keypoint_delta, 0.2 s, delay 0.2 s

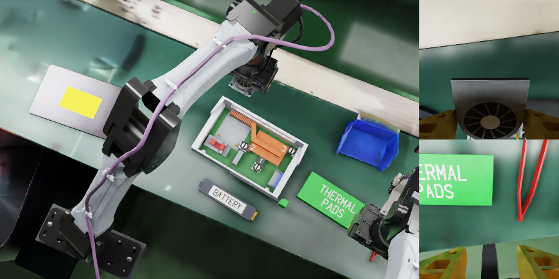R 299 962 49, 0 100 0, 86 0 -51, 36. L 76 974 369, 2 100 3, 86 0 -51, 49. Camera 1064, 0 97 24, 100 0 0

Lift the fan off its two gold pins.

R500500500504500498496500502 L502555504484500497503500488
